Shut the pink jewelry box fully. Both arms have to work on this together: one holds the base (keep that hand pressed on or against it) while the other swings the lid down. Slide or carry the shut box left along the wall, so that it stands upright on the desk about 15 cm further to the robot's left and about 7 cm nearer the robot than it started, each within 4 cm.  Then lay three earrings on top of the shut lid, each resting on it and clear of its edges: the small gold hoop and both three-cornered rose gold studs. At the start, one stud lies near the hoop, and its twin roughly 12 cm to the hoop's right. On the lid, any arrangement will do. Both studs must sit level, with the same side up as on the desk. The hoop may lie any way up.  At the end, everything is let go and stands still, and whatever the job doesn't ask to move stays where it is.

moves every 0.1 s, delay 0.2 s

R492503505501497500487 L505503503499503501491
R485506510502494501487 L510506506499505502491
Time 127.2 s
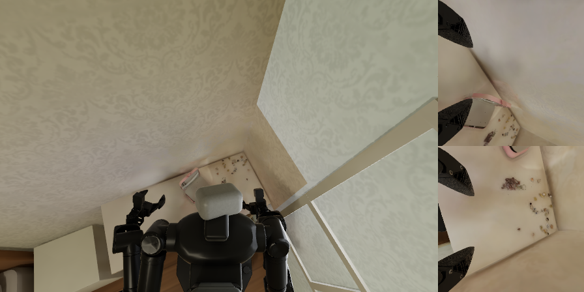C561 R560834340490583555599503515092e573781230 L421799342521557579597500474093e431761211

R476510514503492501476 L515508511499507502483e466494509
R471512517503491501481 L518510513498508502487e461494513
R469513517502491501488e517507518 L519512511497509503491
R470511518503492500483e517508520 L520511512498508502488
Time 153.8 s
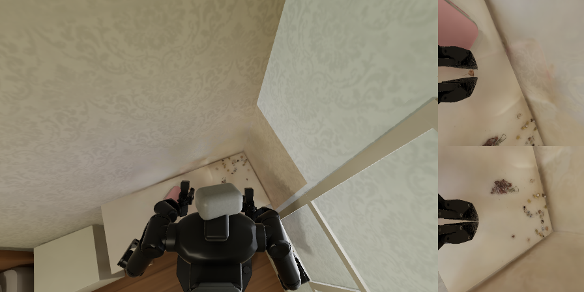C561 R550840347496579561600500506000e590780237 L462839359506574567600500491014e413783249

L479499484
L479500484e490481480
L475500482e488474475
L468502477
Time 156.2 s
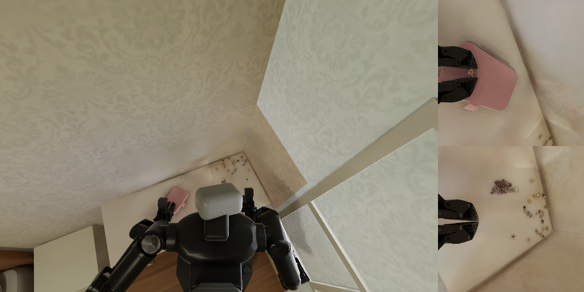C561 R550840347496579561600500506000e590780237 L434845336506574566600500491014e400755226

L500501501500500500514
L500501500500500500514
L500501500500500500511
L501501499500500500505
hold
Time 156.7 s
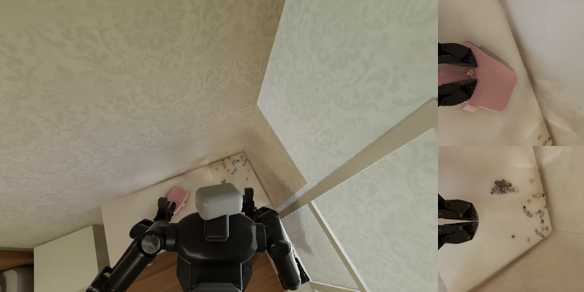C561 R550840347496579561600500506000e590780237 L434845337506574567600500491023e400755226

hold
hold
L500494499
L500488499
L504483506
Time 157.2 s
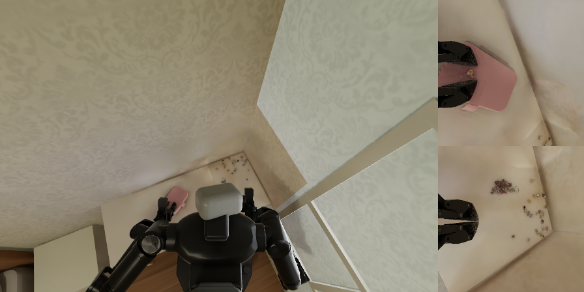C561 R550840347496579561600500506000e590780237 L434845337506574567600500491025e400755226

L509481511
L519485519
L526490525502499500500
L531492527502498500500
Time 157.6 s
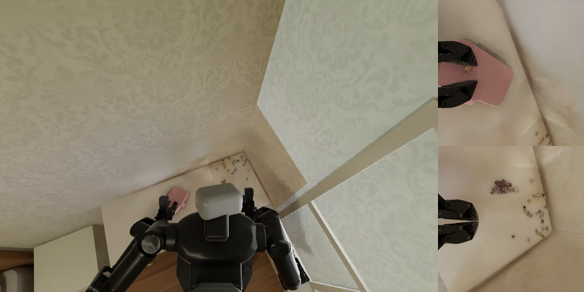C561 R550840347496579561600500506000e590780237 L437841338505575566600500492026e400756227

L521493519
L522496518501499499500
L524501520500497500500
L531500526502497499500
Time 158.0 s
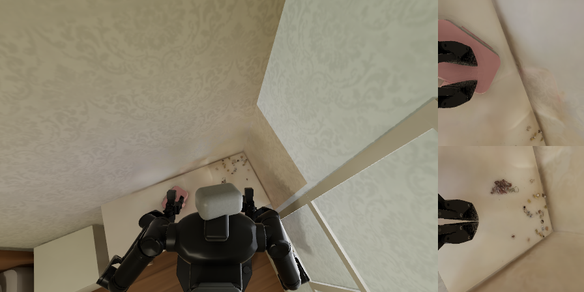C561 R550840347496579561600500506000e590780237 L446839346504575566600501494026e404768234

L522499518
L521500517501498500500e524523515
L523502520500497501500e532527519
L532501526501497499500
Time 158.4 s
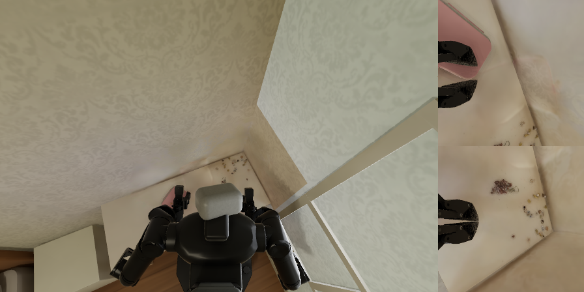C561 R550840347496579561600500506000e590780237 L455839352503574567600499496026e410777241

L520500518
L520500517501497500500
L522502520500496501500
L532502524501497499500
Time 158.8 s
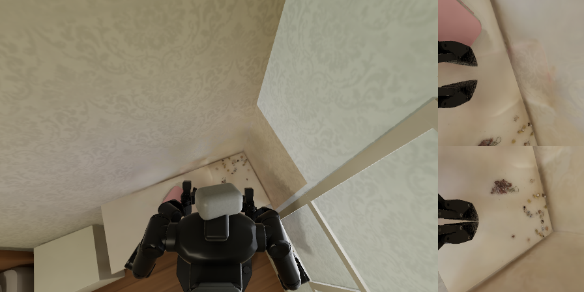C561 R550840347496579561600500506000e590780237 L465841360500574567600500500026e423787249

L520500517
L520501516500498500500
L522502521500497500500e516508528
L531501524501497499500e517508533
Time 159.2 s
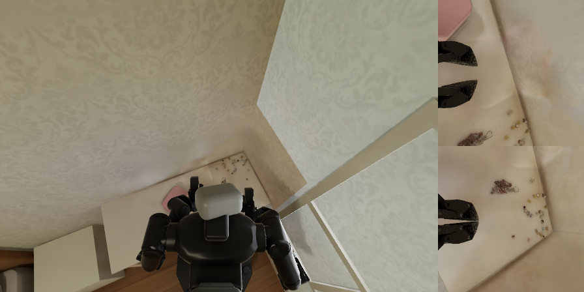C561 R550840347496579561600500506000e590780237 L474842367497574567600500504026e432792257

L518501517
L520501516500498500500
L522502520500496501500
L531501524501496500500e518502533
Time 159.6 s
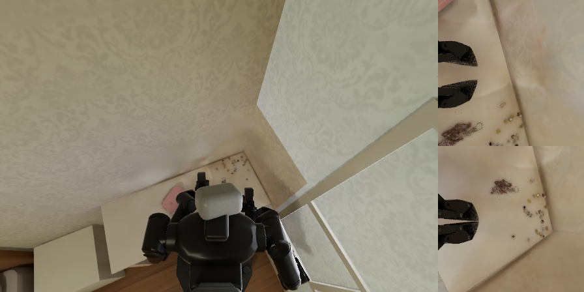C561 R550840347496579561600500506000e590780237 L484844374496575567600500507026e438795267

L520501516e502500528
L518502517501499501500
L520503520500497501500
L526501520500497500500
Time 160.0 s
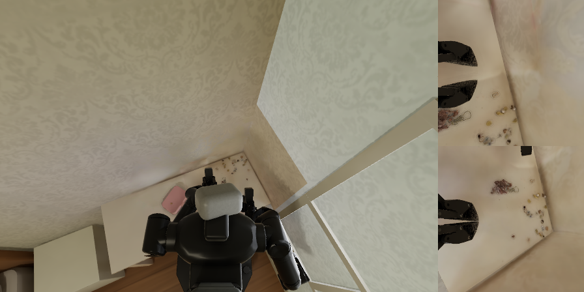C561 R550840347496579561600500506000e590780237 L493845382493574566599500511026e444795277

L520500517e508496526
L514501513501498500500e500496525
L509500513
L509501510500498501500
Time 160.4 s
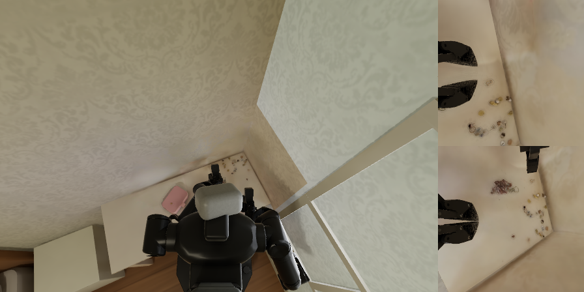C561 R550840347496579561600500506000e590780237 L502846387492575566599499514026e451795284

L508499509
L506499508e496496518
L503499506e490495519
L500499507
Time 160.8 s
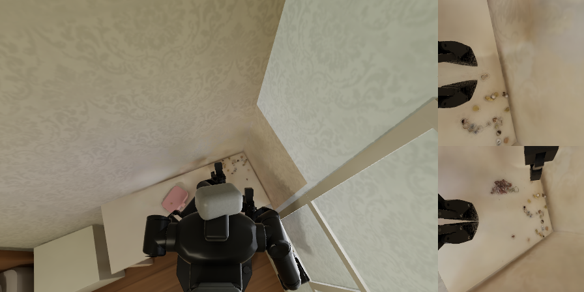C561 R550840347496579561600500506000e590780237 L506846391490575565599500516026e453793290

L501499505501499501500
L502500505
L503499505e496496514
L502499505e492495516
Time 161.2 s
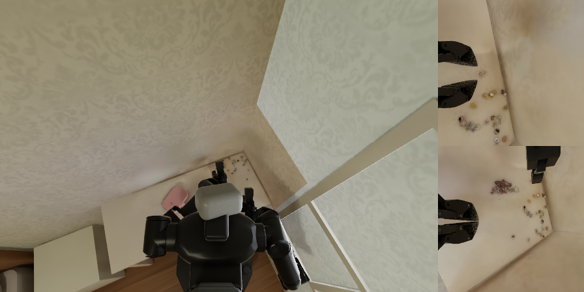C561 R550840347496579561600500506000e590780237 L508847393489575566599501516026e451792295

L498498505
L497499502
L497499501
L497499501
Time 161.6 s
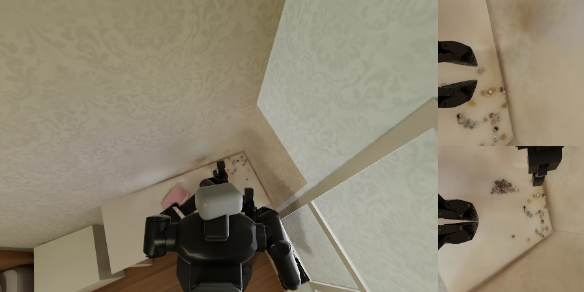C561 R550840347496579561600500506000e590780237 L509847394489574566599500516026e450791299

L497499501
L498499501
hold
hold
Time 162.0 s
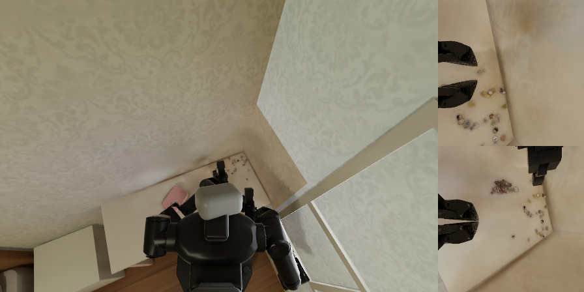C561 R550840347496579561600500506000e590780237 L509847394489574566599501516026e450791299

hold
L497510511500499500500
L495521521
L496516516
L498514510
L501518510e499494514
L499516506e496493515
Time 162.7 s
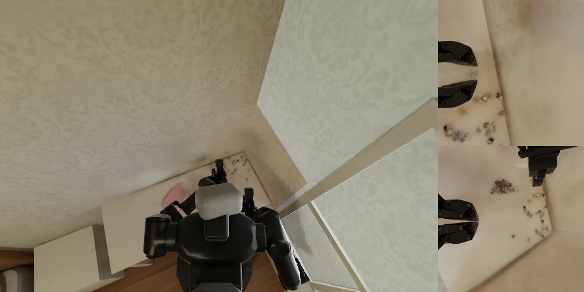C561 R550840347496579561600500506000e590780237 L507853400488574566598501518026e451790302

L498509503
L500504501500500500480
L501502500500500500480
L501502499500500500485
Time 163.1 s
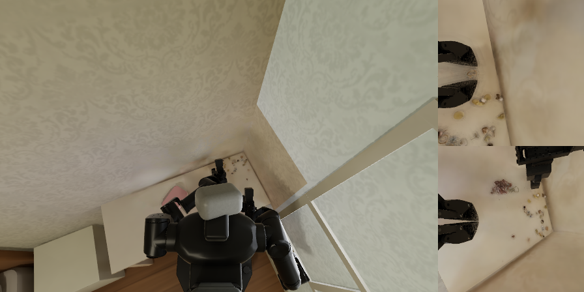C561 R550840347496579561600500506000e590780237 L506857402488574566598500518023e451788306

L502502498
L502502498
L502503498
L502502498
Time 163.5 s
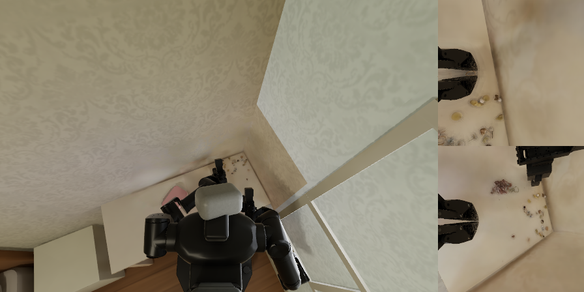C561 R550840347496579561600500506000e590780237 L506857403487574566598500519008e451788306

L501494498
L501485498
L497472498e484497507
L493464499e479497507
L494474503
L498489503
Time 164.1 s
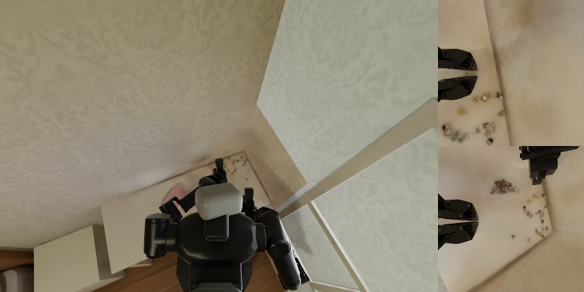C561 R550840347496579561600500506000e590780237 L506851400488575565598500518008e448788306

L498497502
L498498502
L498498502
L498498502
L499498502
L499498501
L499498501
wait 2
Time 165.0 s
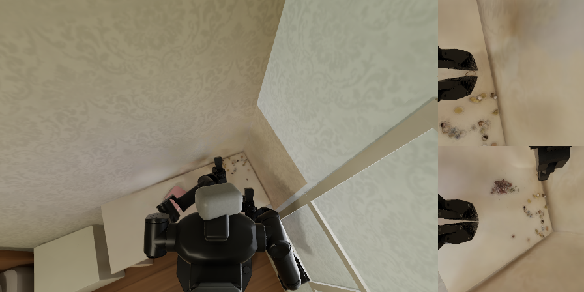C561 R550840347496579561600500506000e590780237 L505847400488574566598500518008e445787307

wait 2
L490493492500502500500
L480486484500504500500
L473487479500504500500
L473488477500504500500
L473489477500504500500
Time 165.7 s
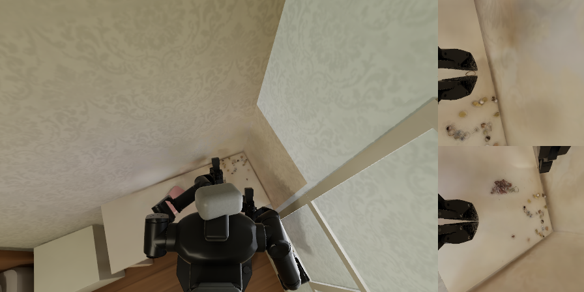C561 R550840347496579561600500506000e590780237 L500843397490574566599500515008e438787305

L482493486
L481497485500502500500
L477498479500503500500
L470499475499504500500e468497472
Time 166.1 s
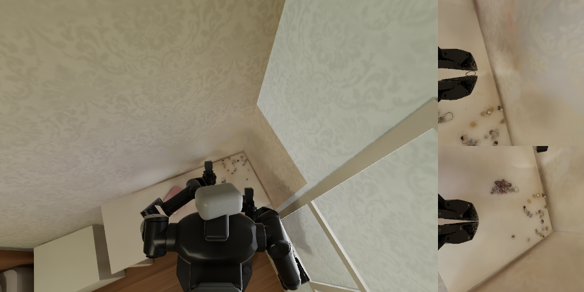C561 R550840347496579561600500506000e590780237 L491839389493574567599500510008e425787299

L482500483e483500479
L481500484500501500500
L478500480500503500500
L470502475500504500500
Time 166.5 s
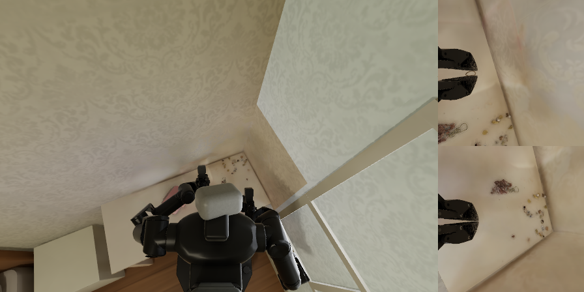C561 R550840347496579561600500506000e590780237 L483838382496574567600500506008e415785291

L481501484
L481502483500502500500
L478500480500503499500
L469502475499503501500
